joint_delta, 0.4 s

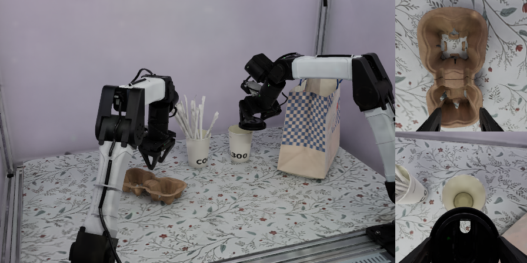R joints 29 117 107 -47 11 18, 471 -173 174, 56 9 -82, 14 -99 -1, 72. L joints -32 130 120 -76 -6 -73, 397 168 109, 14 5 -99, 65 -76 5, 43. Camera -772 430 721, 87 -29 -40, -32 -95 0

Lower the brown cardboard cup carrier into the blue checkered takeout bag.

R500500500500500500495 L504504500477492495501
